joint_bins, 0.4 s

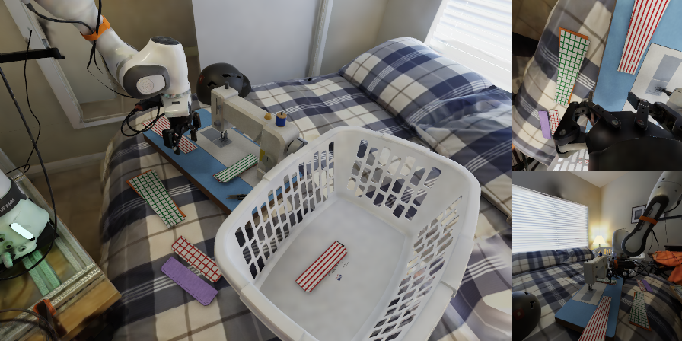R joints -6 17 -4 -139 3 155 70, 484 -81 147, -1 1 -100, 99 16 -1, 78. Camera 91 -713 732, 55 45 -70, 65 -76 2

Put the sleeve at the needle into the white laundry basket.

138 149 130 149 136 122 153 234
